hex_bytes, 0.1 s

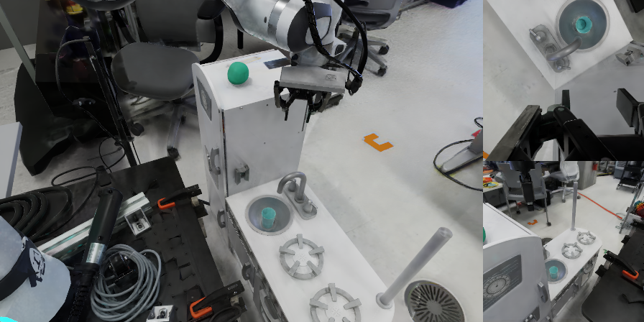R 147 497 640, -3 100 1, -99 -3 14, 52. Camera 874, 0 72 69, 100 0 0

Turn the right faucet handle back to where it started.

86D77B9407FB80077D685
